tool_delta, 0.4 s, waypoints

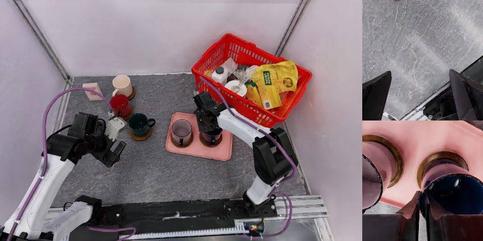R 105 874 475, -11 90 42, 97 0 23, 6. L -259 771 326, 30 85 42, 76 6 -65, 84. Camera 967, 1 86 51, 100 -1 0

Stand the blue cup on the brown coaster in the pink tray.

R498501507499500500524 L500500500500500500501
